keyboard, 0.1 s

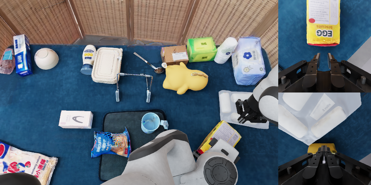R 437 746 186, -7 96 -27, 71 -14 -69, 1. L 265 749 13, 26 96 7, 72 -14 -68, 19. Camera 841, 1 93 38, 100 -1 0

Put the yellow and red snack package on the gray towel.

R> a1 f10 s1 x1 L> f10 x19
